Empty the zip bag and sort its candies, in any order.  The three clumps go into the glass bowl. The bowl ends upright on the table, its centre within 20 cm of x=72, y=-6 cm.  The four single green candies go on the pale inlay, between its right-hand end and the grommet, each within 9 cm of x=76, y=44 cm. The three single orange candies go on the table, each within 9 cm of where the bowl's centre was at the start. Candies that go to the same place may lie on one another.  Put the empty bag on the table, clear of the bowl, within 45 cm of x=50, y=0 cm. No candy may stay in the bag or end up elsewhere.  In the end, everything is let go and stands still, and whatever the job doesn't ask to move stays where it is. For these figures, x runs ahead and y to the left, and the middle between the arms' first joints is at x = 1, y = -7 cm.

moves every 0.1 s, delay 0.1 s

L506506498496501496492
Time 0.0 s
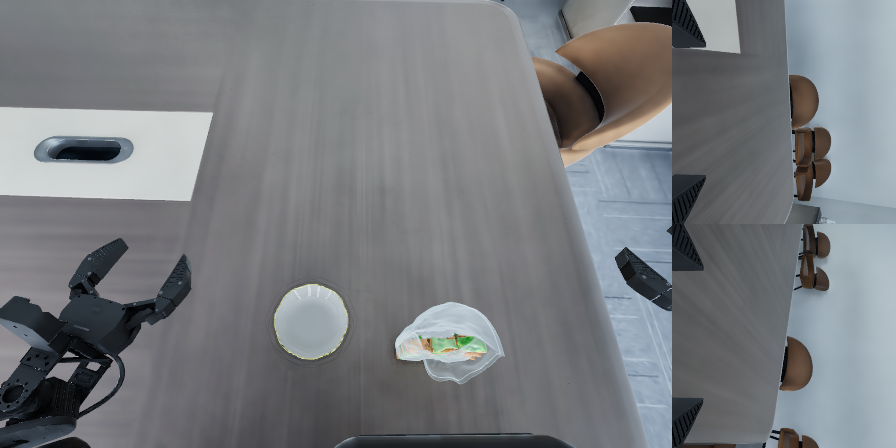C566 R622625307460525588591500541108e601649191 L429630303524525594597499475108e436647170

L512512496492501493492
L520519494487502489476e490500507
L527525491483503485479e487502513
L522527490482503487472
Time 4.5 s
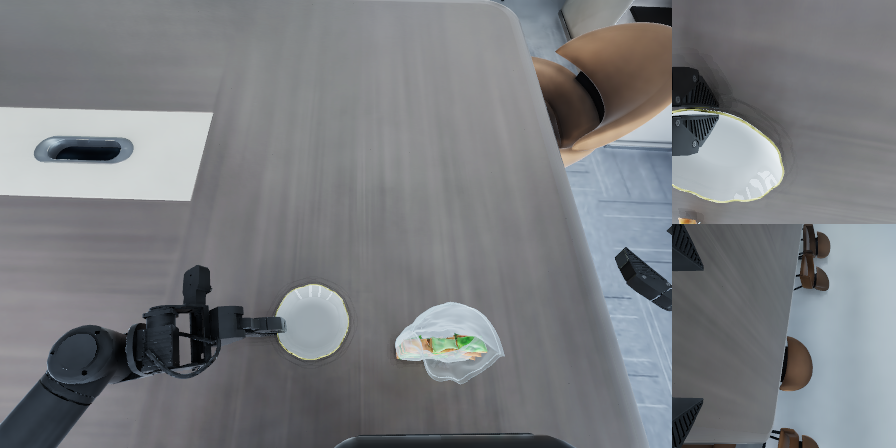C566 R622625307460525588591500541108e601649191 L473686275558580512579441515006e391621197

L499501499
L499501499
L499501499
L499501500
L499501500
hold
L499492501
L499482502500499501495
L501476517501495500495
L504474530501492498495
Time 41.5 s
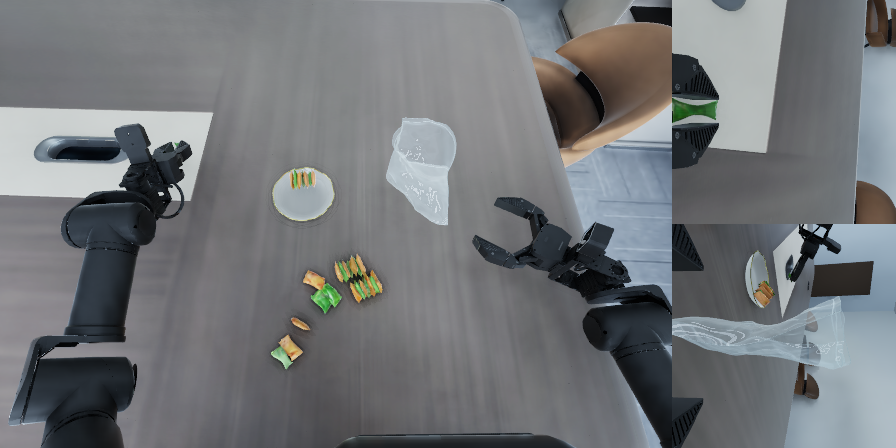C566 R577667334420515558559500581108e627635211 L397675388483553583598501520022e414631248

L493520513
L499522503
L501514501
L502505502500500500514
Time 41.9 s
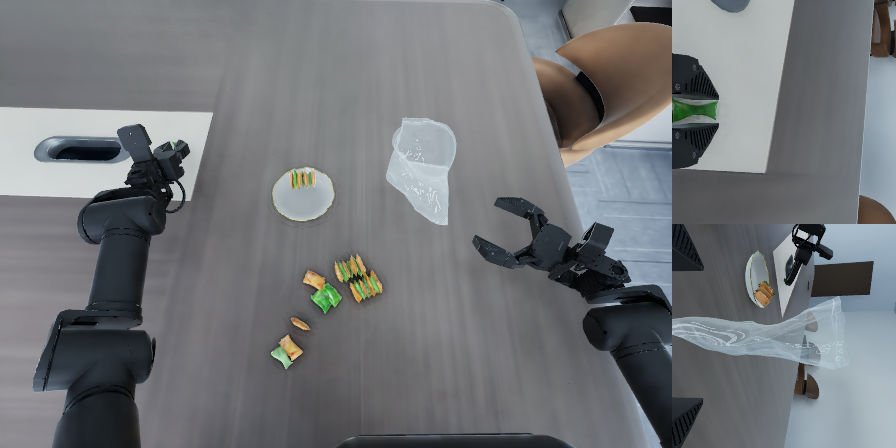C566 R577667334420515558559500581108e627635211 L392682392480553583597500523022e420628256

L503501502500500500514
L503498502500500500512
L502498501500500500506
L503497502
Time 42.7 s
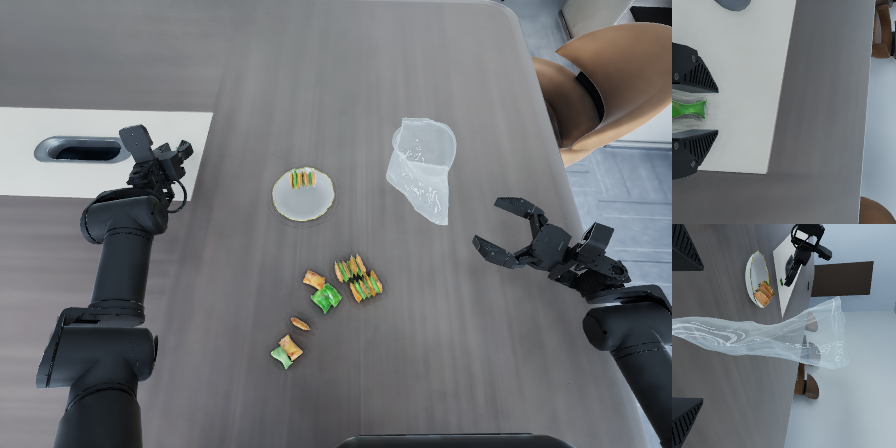C566 R577667334420515558559500581108e627635211 L393683393480553582597500523035e421628257

hold
hold
hold
L500490496
L501480493
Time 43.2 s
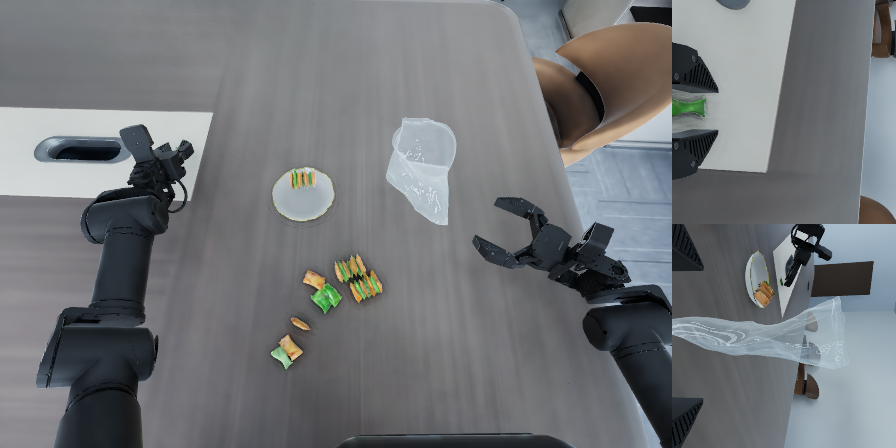C566 R577667334420515558559500581108e627635211 L393683393480554582597500523035e420629256

L506473480501503501500
L514476468500506501500
L522487451499510501505
L528494442498512501505
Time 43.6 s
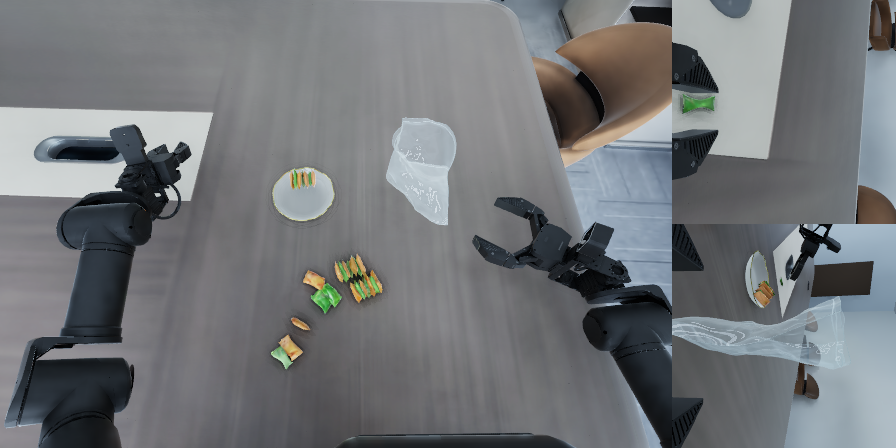C566 R577667334420515558559500581108e627635211 L398674383485554583598500518036e411632243

L529501435497512502506
L530499435498513502500e477500442
L530500434497513502506e480495443
L529499435497513501505
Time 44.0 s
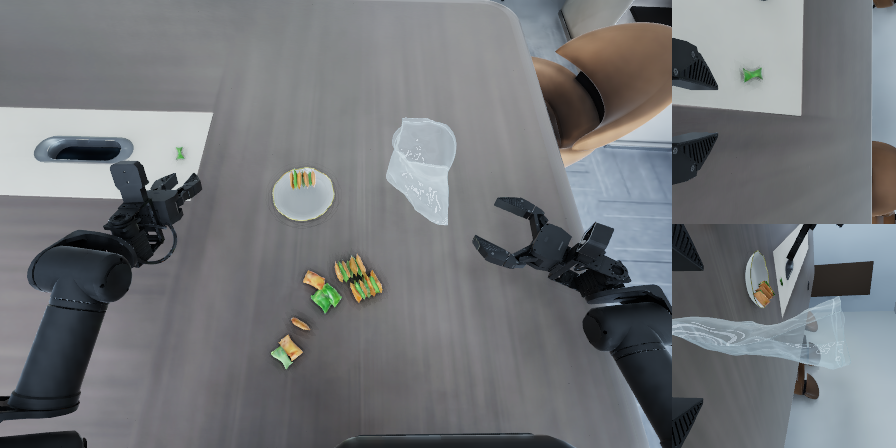C566 R577667334420515558559500581108e627635211 L410674358499557582600502500042e400632220

L529499435498513501506
L529500434497512501500
L531501433497513501506
L530499435497513502505
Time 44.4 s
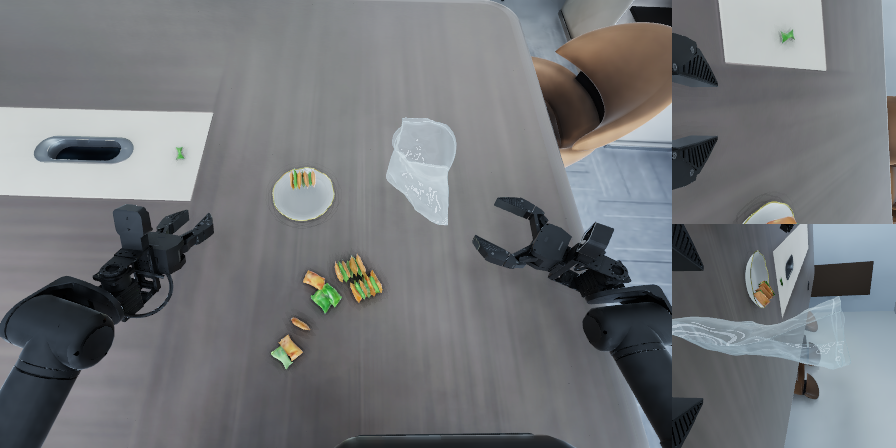C566 R577667334420515558559500581108e627635211 L423673332513560579598502482048e395626198

L529500434497512502506e505487448
L530499434497512501500e511487447
L530499434497512500506
L529499435497513501505
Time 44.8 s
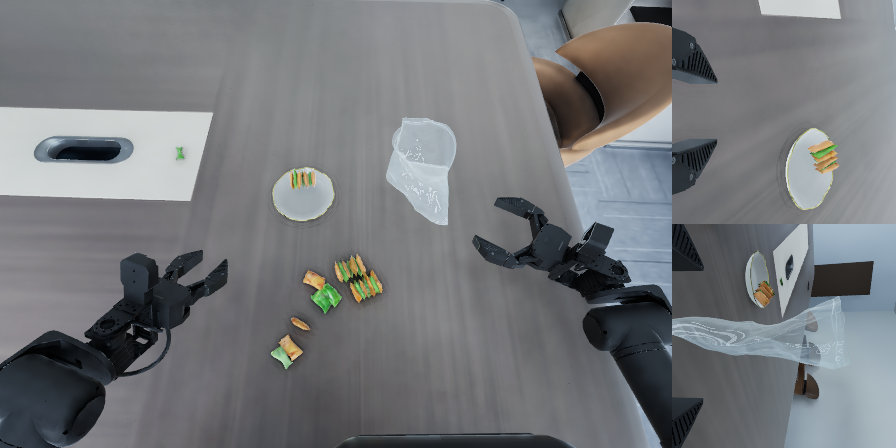C566 R577667334420515558559500581108e627635211 L436673305526563573593503465054e397619178

L530499434497513501506
L530499434497512501500
L531500433496512501506
L531500433496512501505
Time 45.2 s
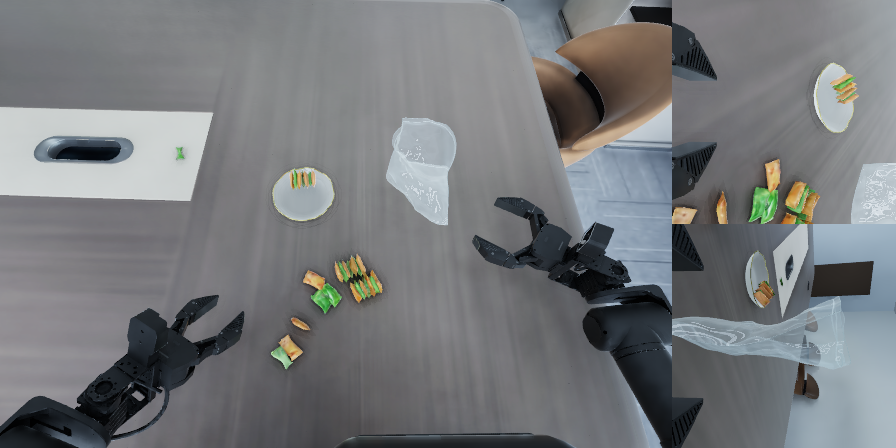C566 R577667334420515558559500581108e627635211 L449673279537566565585502448059e403607159

L530500436497512501506
L529501438496511500500
L523501452496508499500
L516500467497506499500
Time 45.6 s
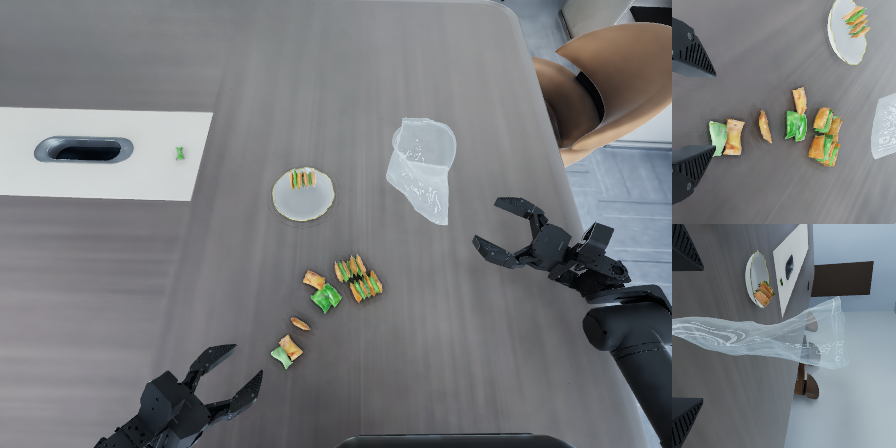C566 R577667334420515558559500581108e627635211 L460673256546569556576502435065e411589147

L508500484499503500500
L503500494
L502499499
hold
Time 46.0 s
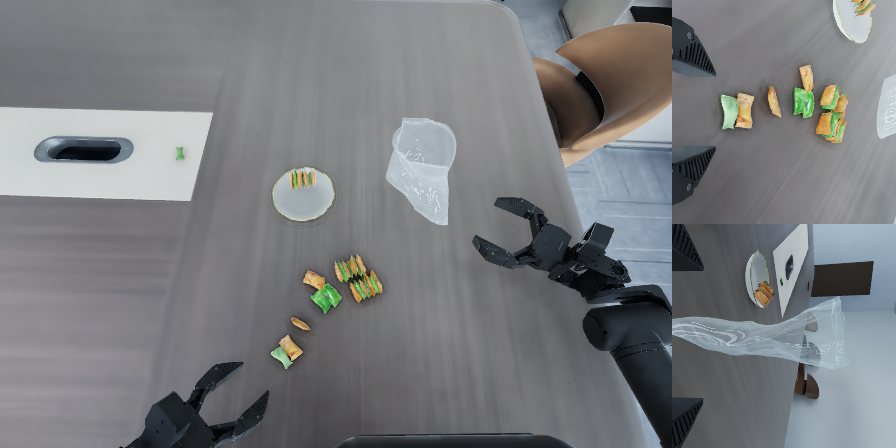C566 R577667334420515558559500581108e627635211 L463673249548570553574500432065e413584145

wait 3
L508504507
L515509515
L526514525
L531519530
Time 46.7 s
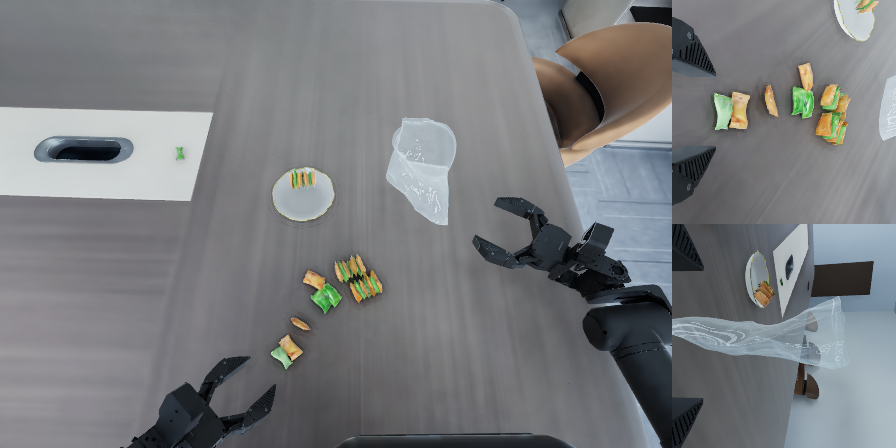C566 R577667334420515558559500581108e627635211 L467676253547571553574501433065e409590149

L525521523
L515523514
L506520506
L502514502e493507512
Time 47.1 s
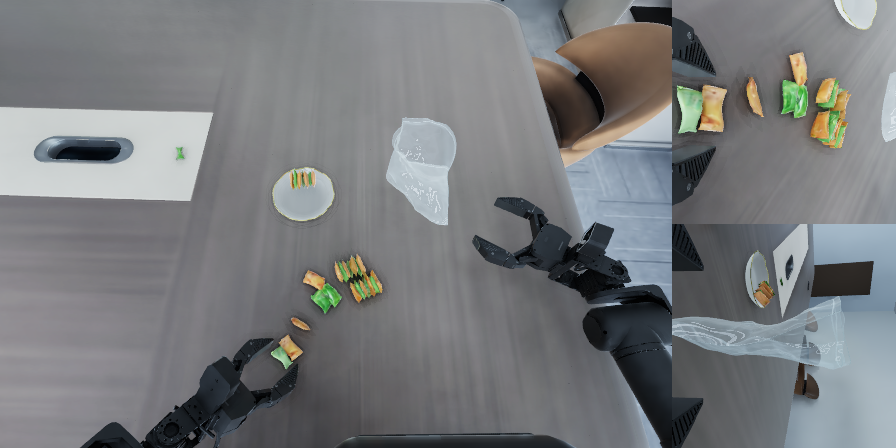C566 R577667334420515558559500581108e627635211 L475685261548570553574501432065e401605161

L501506501500500500460e495501508
L500503500499501500460
L500501501500500500460
L499500501500500500460
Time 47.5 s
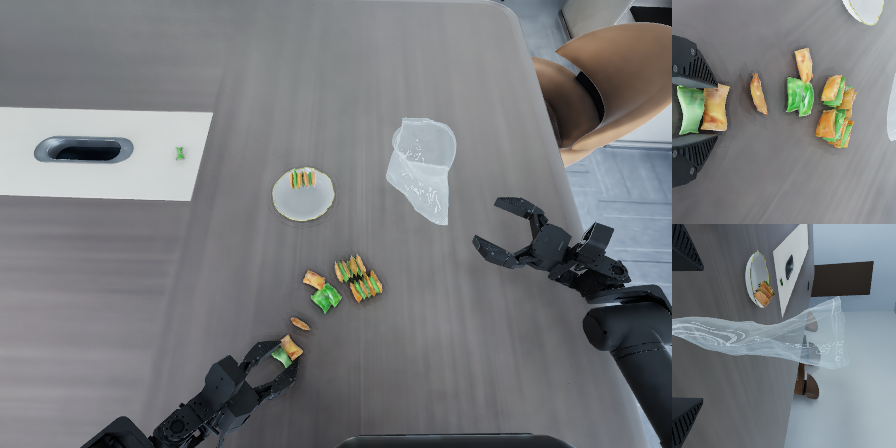C566 R577667334420515558559500581108e627635211 L476687262548570552573500432045e399607163

L499500500500500500460
L499501501500500500460
hold
hold
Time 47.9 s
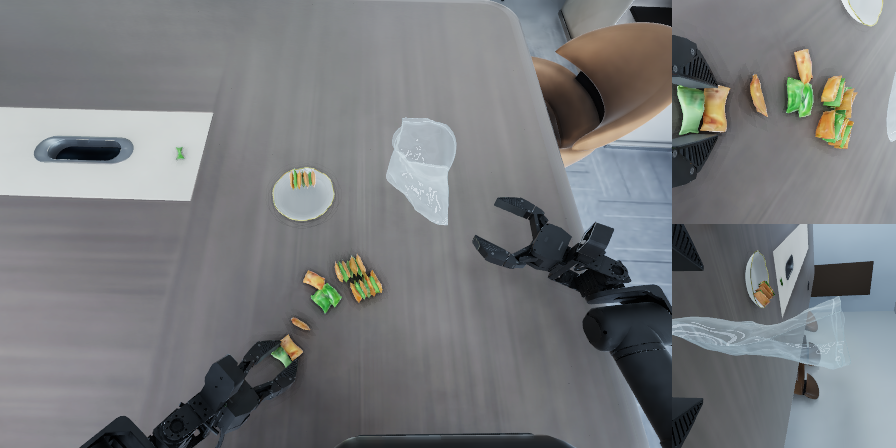C566 R577667334420515558559500581108e627635211 L475687262548570553573500432045e399607163

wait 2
L500489500
L500478500
L493468511501498500490
L486466520502496500490
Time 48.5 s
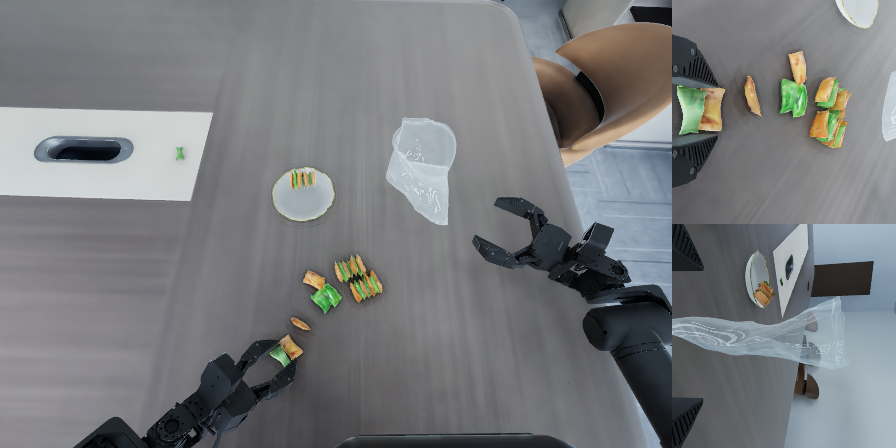C566 R577667334420515558559500581108e627635211 L475682262548570552574499433045e400606162

L473477540504492500490
L463489553504490500490
L456497560504488501490e494527525
L456497562505488501490
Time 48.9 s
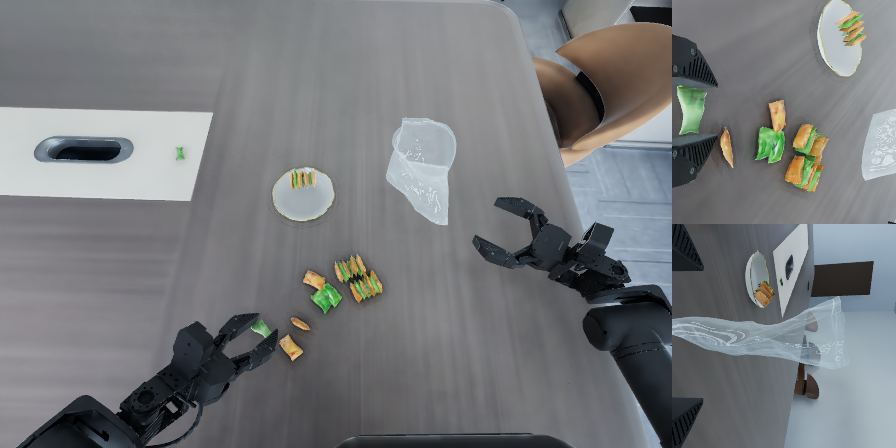C566 R577667334420515558559500581108e627635211 L464675277543569559581499442045e401612164

L456498561505488500490
L457498560504488500490
L458499559503488500490
L458497559504488500490
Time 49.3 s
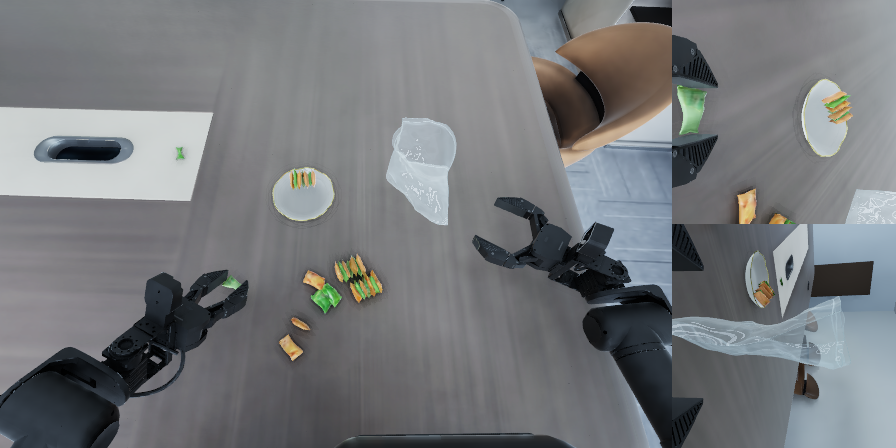C566 R577667334420515558559500581108e627635211 L446675301531565569590502457045e398621177

L457498559503488499490
L458499558503488499490
L458498559503488500490e503518541
L459498558503488499490e506518542
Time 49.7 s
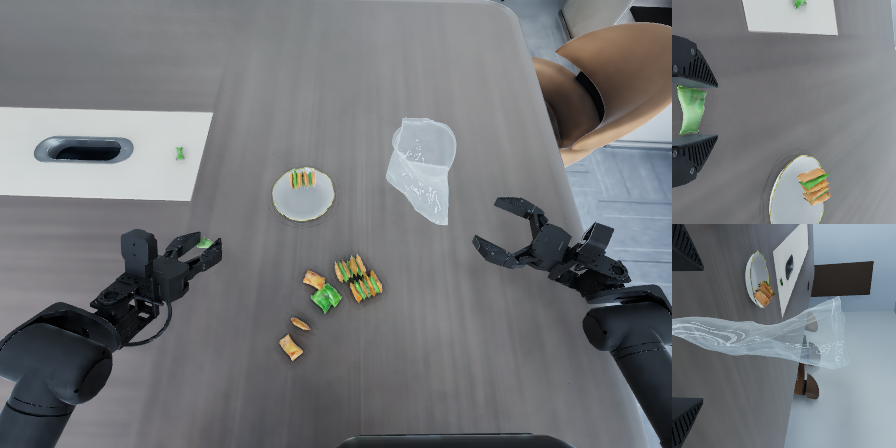C566 R577667334420515558559500581108e627635211 L427675324519563576596503473045e396627193

L459497560504487499490
L459498559504487499490
L460498559503488499490
L459498559503488499490
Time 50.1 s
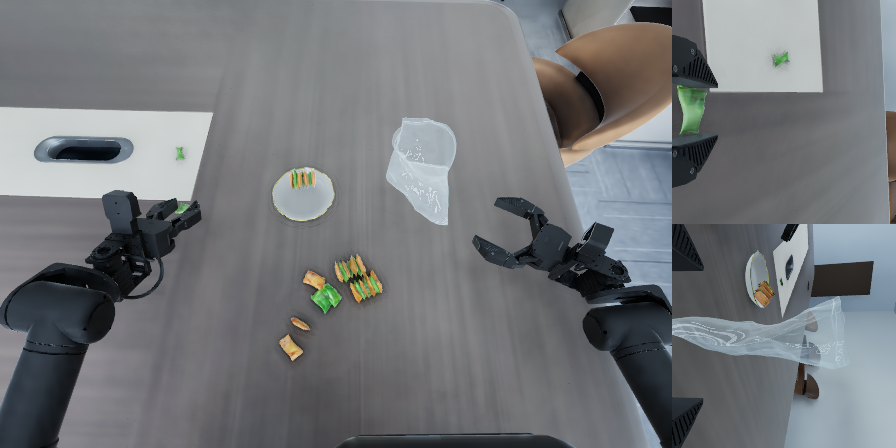C566 R577667334420515558559500581108e627635211 L410676347506559580600503491045e399633210

L459497559503488499490
L460498558503488499490
L461497557504488499490
L463497555503489499490
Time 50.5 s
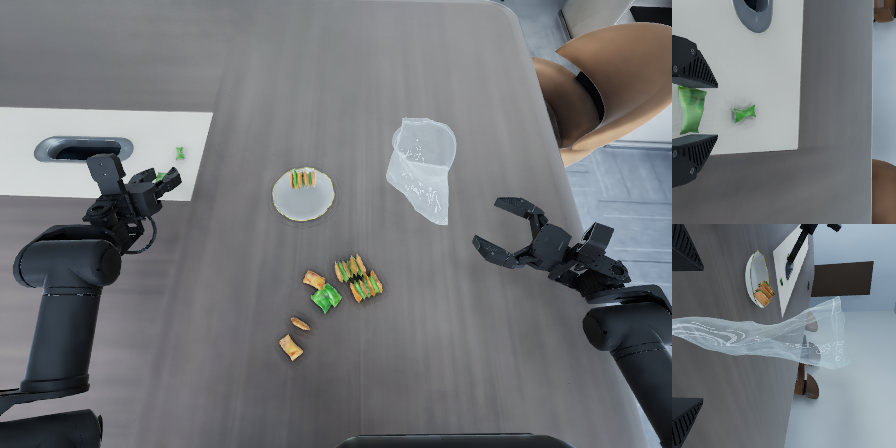C566 R577667334420515558559500581108e627635211 L392675369491556583600502509045e405634231

L469500547502491499490
L473500541502492499490
L483513525501494499490
L492521513501497499490
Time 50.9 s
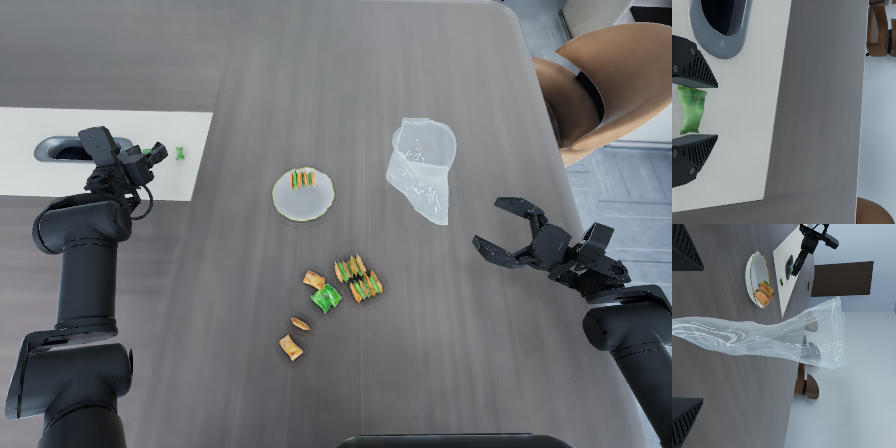C566 R577667334420515558559500581108e627635211 L379676387482553583598501521045e414628251

L498523504
L500516501
L500505501500500500514
L501501500500500500514
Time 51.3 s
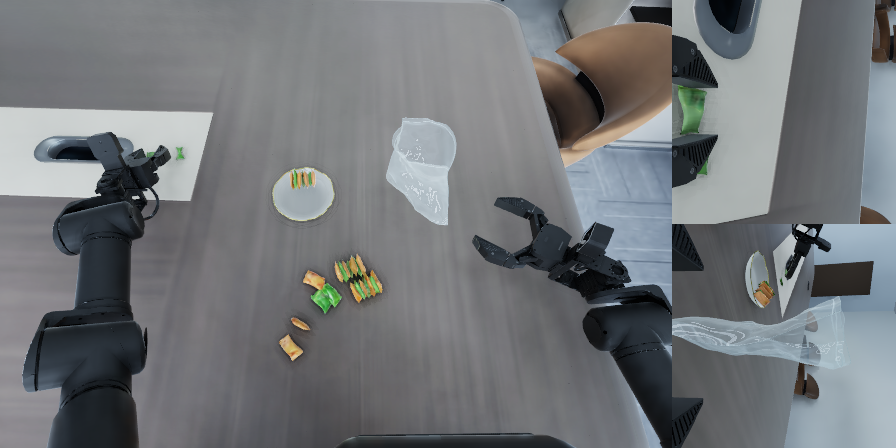C566 R577667334420515558559500581108e627635211 L377684389480553583597500523045e419625258

L501499501500500500512
L500499501500500500506
hold
L502499501
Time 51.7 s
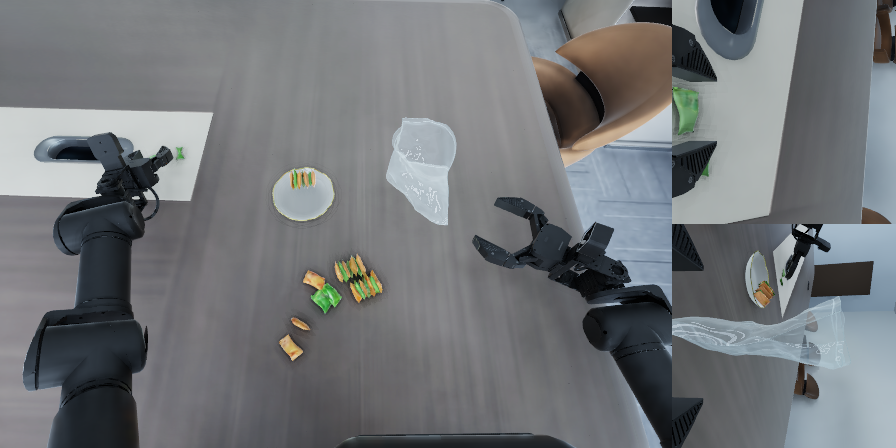C566 R577667334420515558559500581108e627635211 L377684389480553582597500523057e419625258

hold
hold
hold
hold
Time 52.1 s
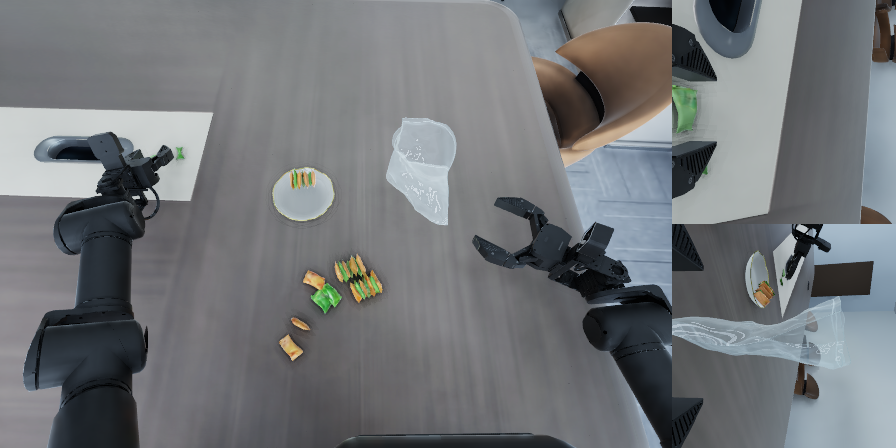C566 R577667334420515558559500581108e627635211 L378684389480553583597500523057e418625257

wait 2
L501490497
L501481494
L505472488501504501500
L513471483500509501500
L527482473499518503500
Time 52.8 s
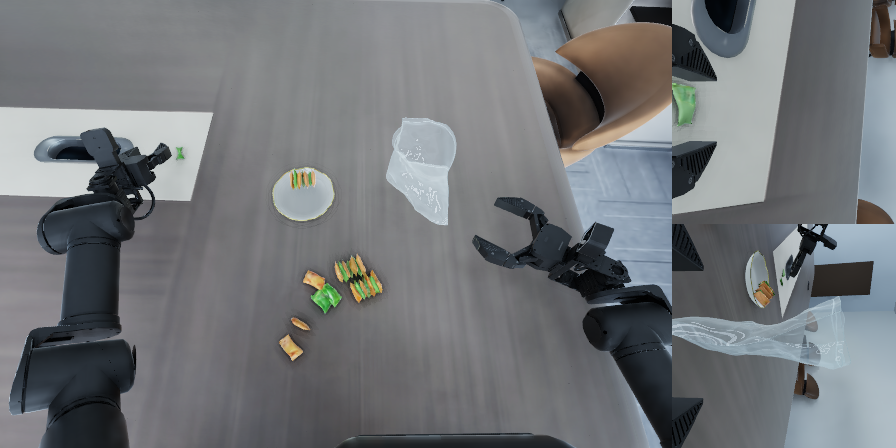C566 R577667334420515558559500581108e627635211 L380677385484554583598500519057e413628250

L538491467498526504500
L545502460496530504500
L547502458497531505500
L548502457497531505500
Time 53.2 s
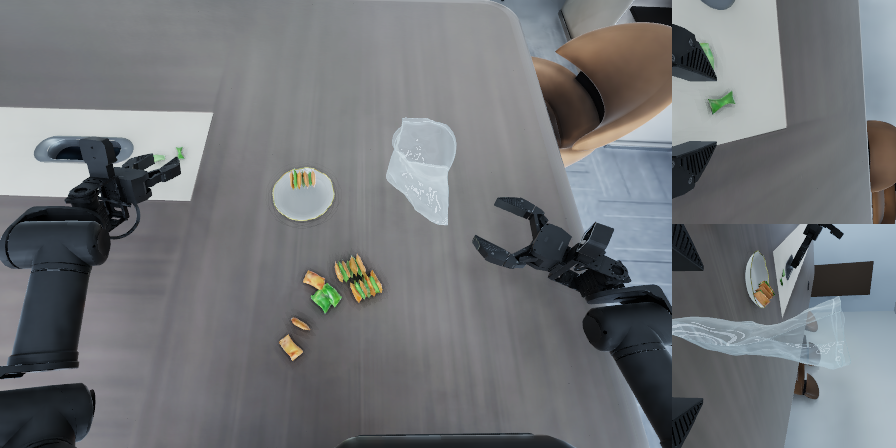C566 R577667334420515558559500581108e627635211 L397673372513556582598504481057e402627236

L548503457496531505500
L548502458496531505495
L547502458497531505495
L547501458497531504495e496495498
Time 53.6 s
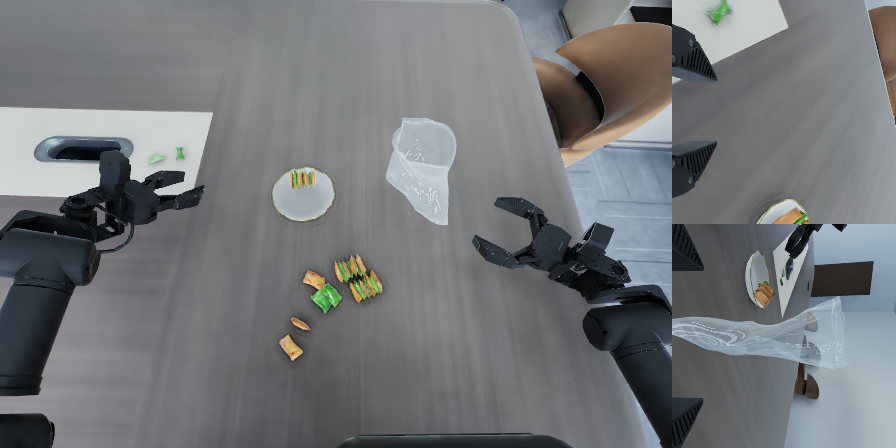C566 R577667334420515558559500581108e627635211 L418673355544561566579508440056e395622229

L547501458497531504500e500498503
L548499460497531504500
L548499460497532504500
L547498461497531504500
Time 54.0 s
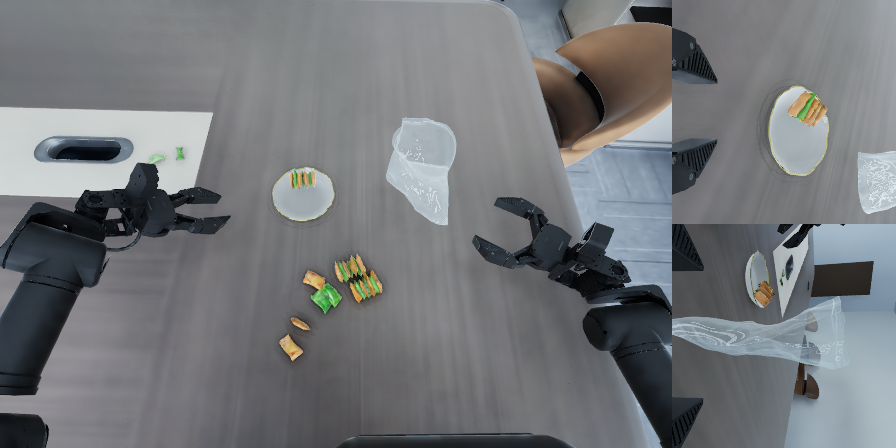C566 R577667334420515558559500581108e627635211 L438673337564567537543508410052e395621231

L548499460497531503500
L548497460498532503495
L548498460498532504495
L545498463498529504495
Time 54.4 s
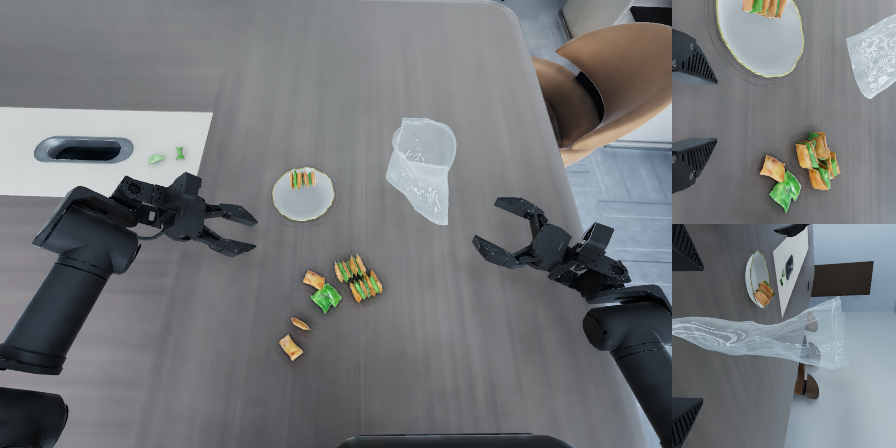C566 R577667334420515558559500581108e627635211 L458673320569572502498504400050e399622237

L542498465498527503500
L530498475498520502500
L521498484499514501500
L509499493500506501500
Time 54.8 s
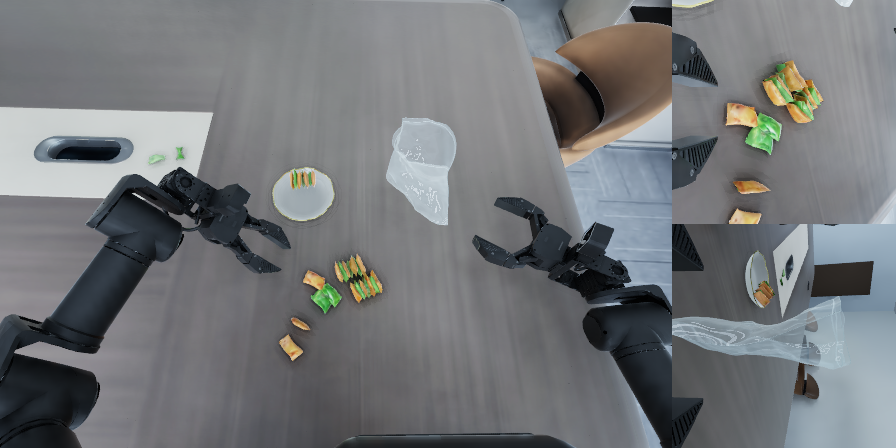C566 R577667334420515558559500581108e627635211 L473673308563574477465501407047e405624244

L502500499
hold
hold
hold
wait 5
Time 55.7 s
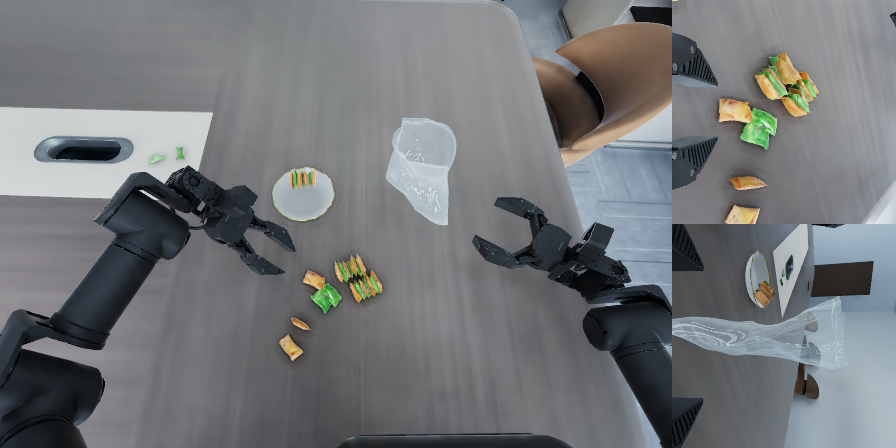C566 R577667334420515558559500581108e627635211 L474673307562574475462500408047e406625246

L509504496
L519509492500499500500
L531517485499498499500
L537522482
L529524485499500500500
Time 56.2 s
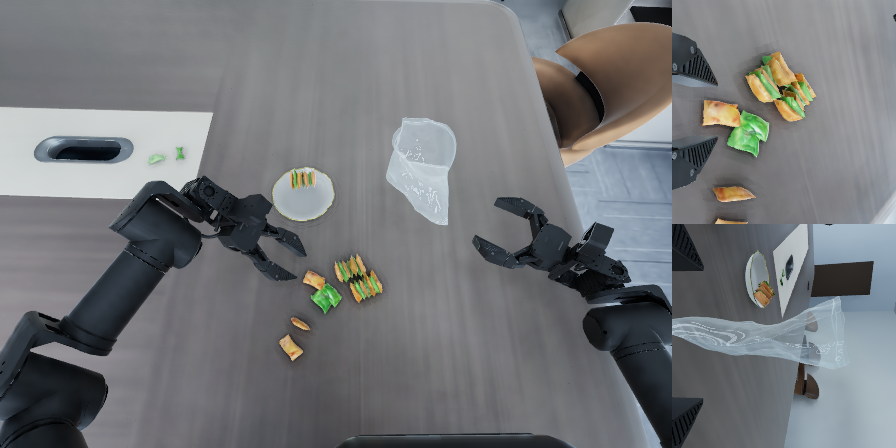C566 R577667334420515558559500581108e627635211 L482678304562575477464500407047e407627244

L518523490e506507499
L508518495
L504513497
L503506500500500499460
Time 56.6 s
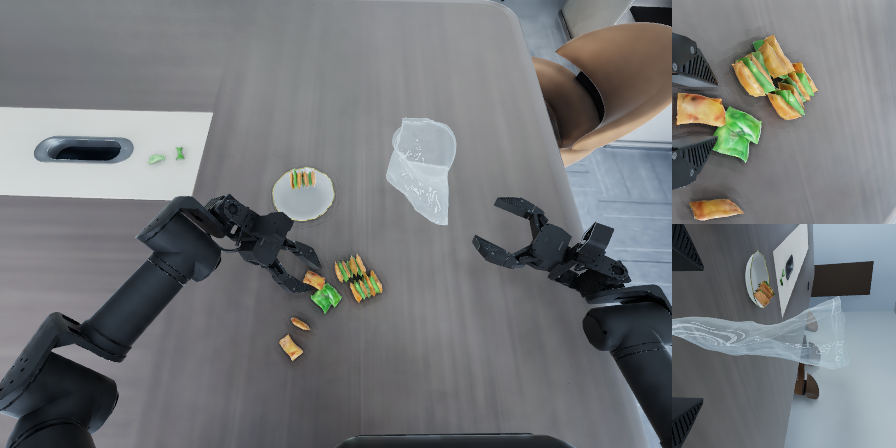C566 R577667334420515558559500581108e627635211 L488686301562575476464500407047e409630244

L502503499500500499460
L502501499500500500463
L502500500500500500479
L502500500500500500479
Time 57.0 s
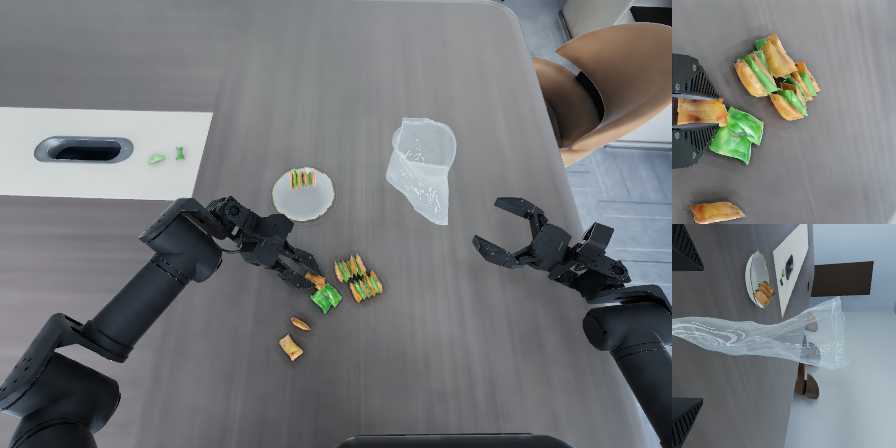C566 R577667334420515558559500581108e627635211 L489687301562574476464500407022e409630244

L501500499500500500479
L501500499
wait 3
L499488499500499500490
L498477498500497500490
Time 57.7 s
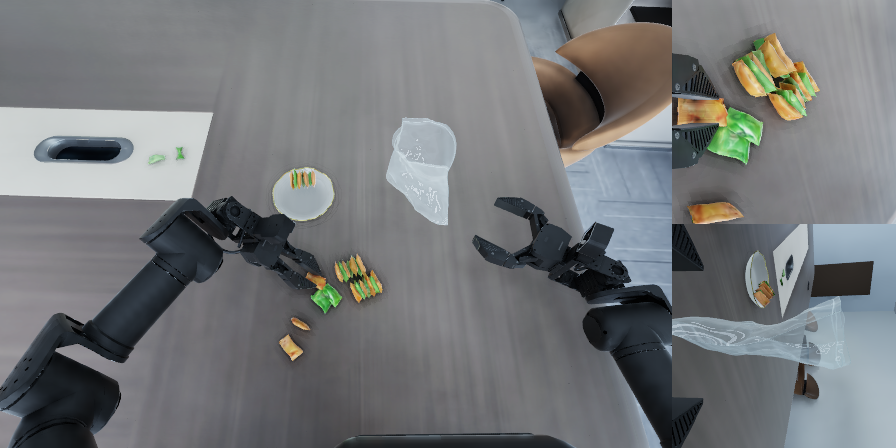C566 R577667334420515558559500581108e627635211 L489686301562574476465500406022e408630242

L492472489501487499490
L486474479501478500490
L480483470500475501490
L482489468500475500490
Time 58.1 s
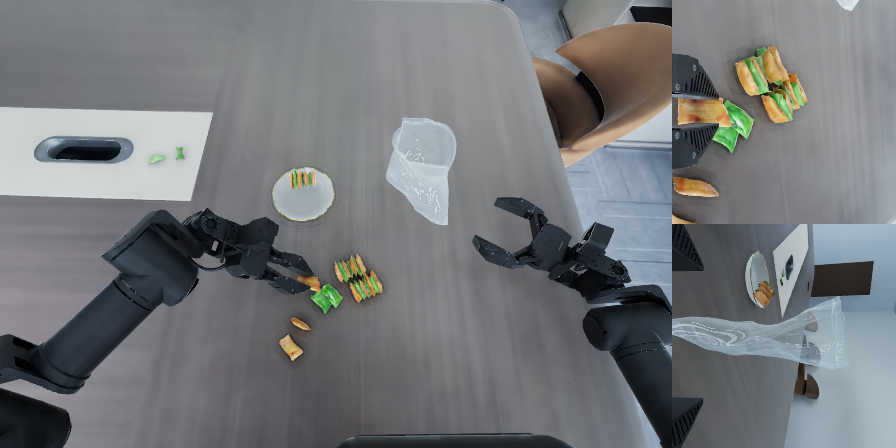C566 R577667334420515558559500581108e627635211 L485677296567574492488500401022e397623232

L486507475500483500490
L492520483500491501490
L498520491499496500490e500505489
L499514496e504510495
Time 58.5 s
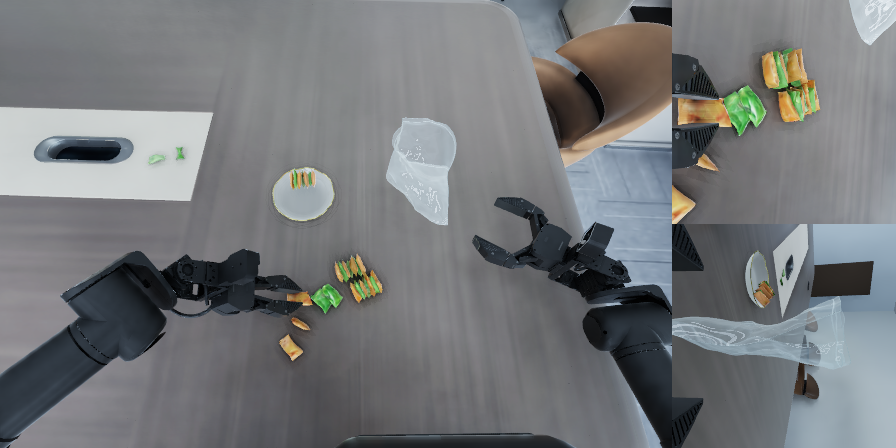C566 R577667334420515558559500581108e627635211 L481680288566574508510501401022e388613218

L500506501500500499514
L499502501500500500514
L500500501500500500512
L500500500499500500505
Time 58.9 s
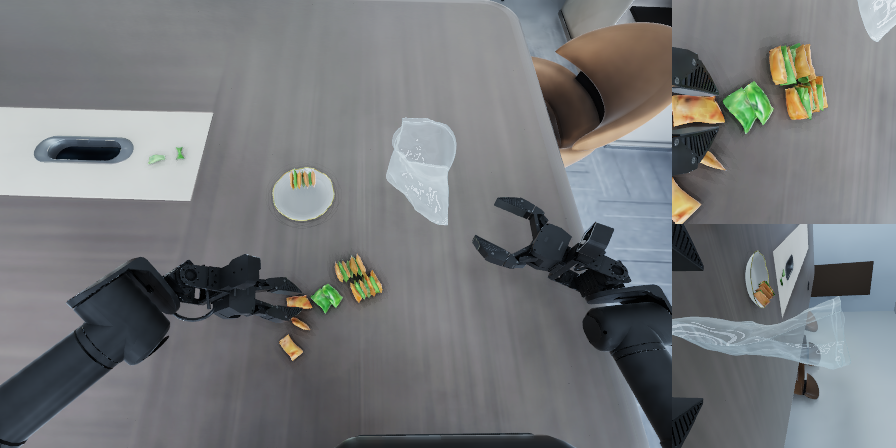C566 R577667334420515558559500581108e627635211 L480683288566574508511501401032e389615217

hold
hold
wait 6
L498490500
L495481500
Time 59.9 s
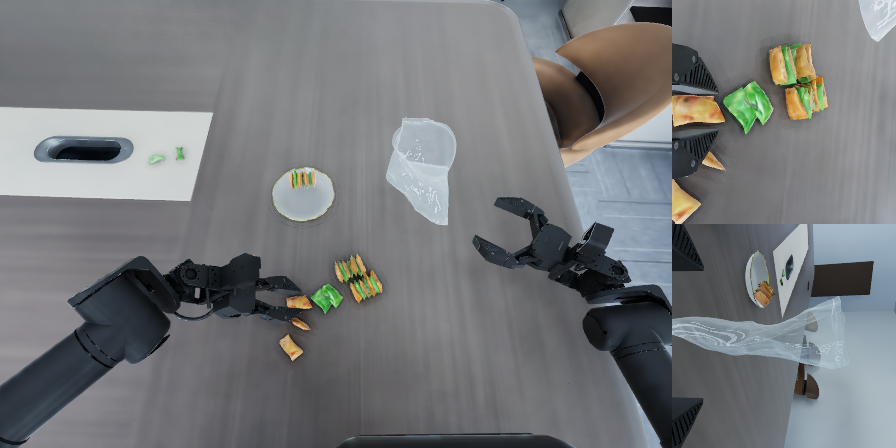C566 R577667334420515558559500581108e627635211 L480682287567574507511499401034e388615217

L498476503502492500506
L504478504502484500506
L512487502502481500511
L516494503502479500509
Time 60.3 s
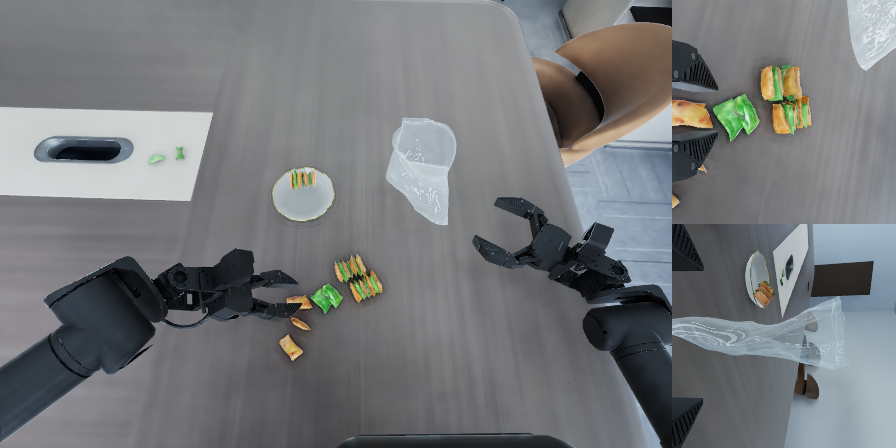C566 R577667334420515558559500581108e627635211 L481674290565574519527501404040e386608215

L518497501501479499512
L519496502502479499509
L518496502502480499511e518543488
L518495502501481498508e525549488
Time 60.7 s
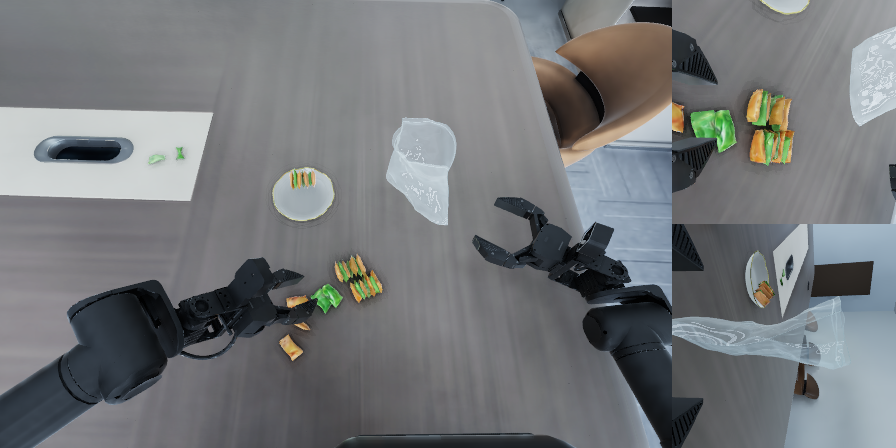C566 R577667334420515558559500581108e627635211 L487674292555573541557503418052e388615212

L517495504501481498511
L516495505502482498508
L517495504502482498510
L516497502501482499507
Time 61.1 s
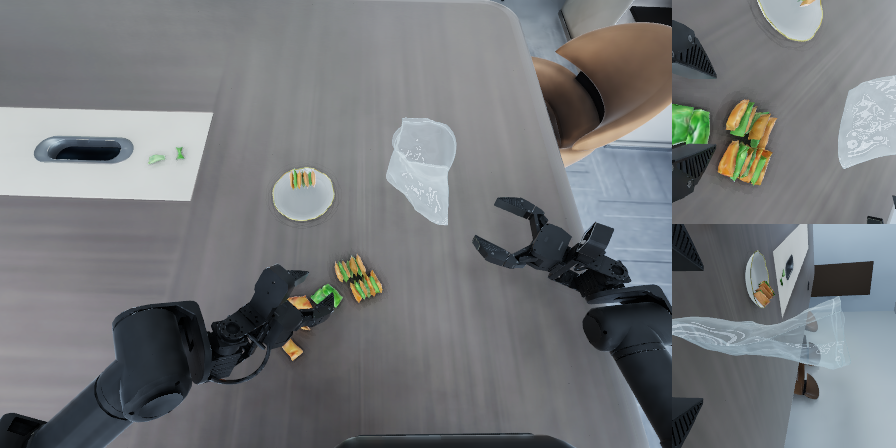C566 R577667334420515558559500581108e627635211 L493673294542571556578503438063e401635209

L518496502501481498511
L518496503502480498508
L521498502501478498513
L523499502501475498510
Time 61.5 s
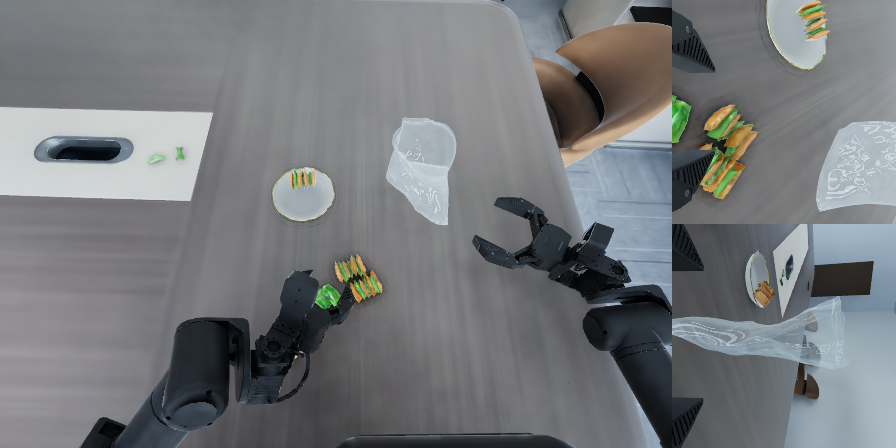C566 R577667334420515558559500581108e627635211 L498671297523569569594504465074e422651205

L526499501501473497515
L528500500500472497511
L525501499499478497512
L521501498499484497508
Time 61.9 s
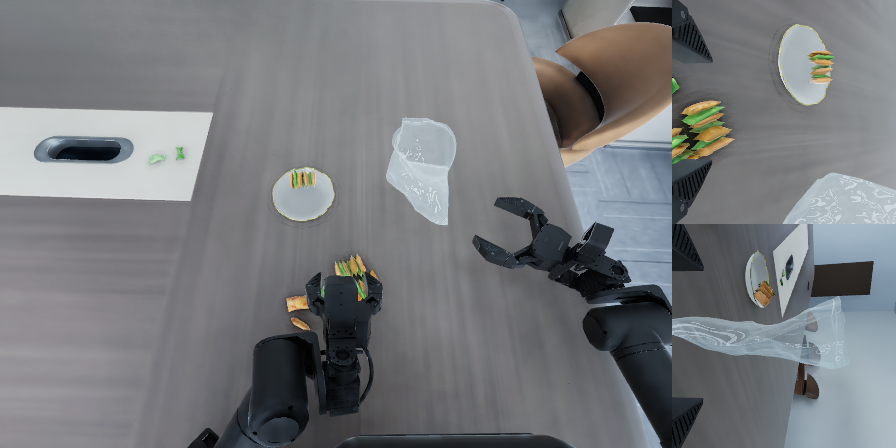C566 R577667334420515558559500581108e627635211 L506670299495567574600502505089e449659200

L509501499500491499505
L506502498e509499495
L499502499e503499496
L498501499
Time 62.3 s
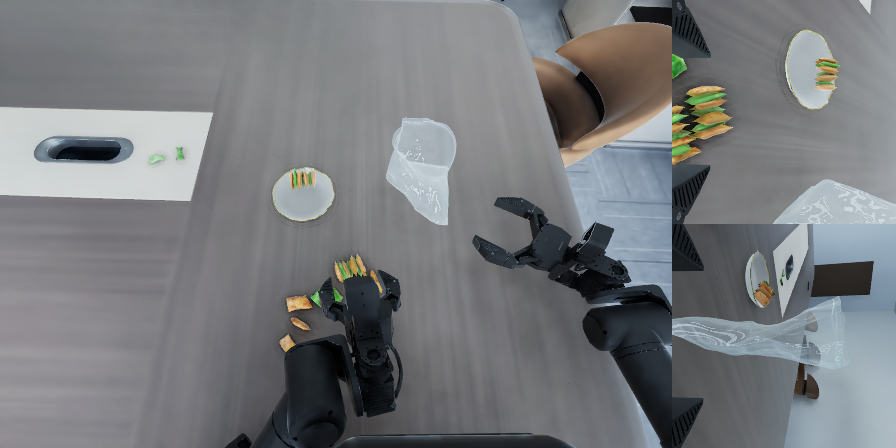C566 R577667334420515558559500581108e627635211 L510670299488567574599500516095e458660198

L498500500
L498500500
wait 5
L498505509501498500500
L496510518502495501500
L495519527502493501500
